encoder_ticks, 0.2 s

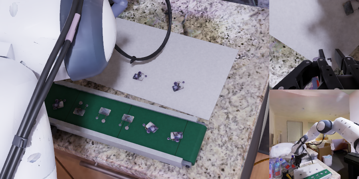R joints 0 47 8 -88 -8 134 -7, 705 70 49, 0 -1 -100, -31 95 -1, 26. Camera 9 -204 863, 51 19 -84, 10 -98 -16
2045,2578,2134,1052,1955,3567,1964,26

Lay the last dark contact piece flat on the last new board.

2051,2662,2148,1177,1951,3521,1912,25
